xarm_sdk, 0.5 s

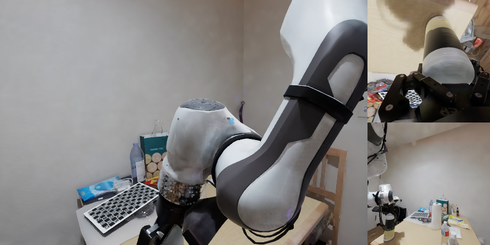R 497 298 180, 32 9 -94, -25 97 1, 86. Camera 173 463 515, 80 -59 -14, -60 -80 -4
arm.set_servo_cartesian([497.3, 298.1, 179.8, 179.6, 19.7, -165.4])
arm.set_gripper_position(823)

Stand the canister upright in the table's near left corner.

arm.set_servo_cartesian([499.5, 300.6, 180.6, 179.5, 19.9, -165.3])
arm.set_gripper_position(481)
